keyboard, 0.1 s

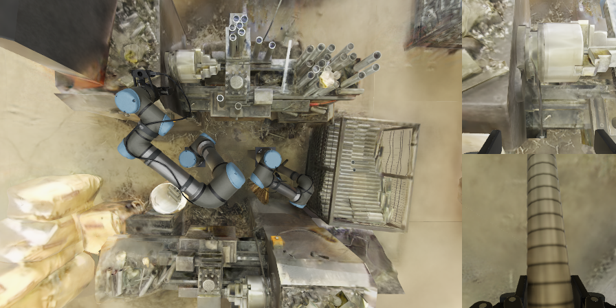R 441 1778 -370, 1 99 -14, 58 -12 -81, 44. L -352 787 301, 0 87 50, 100 0 0, 87. Camera 2141, 0 100 -4, 100 0 0

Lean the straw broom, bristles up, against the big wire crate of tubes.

R> d12 r9 s2 k2 q3 l1 x40
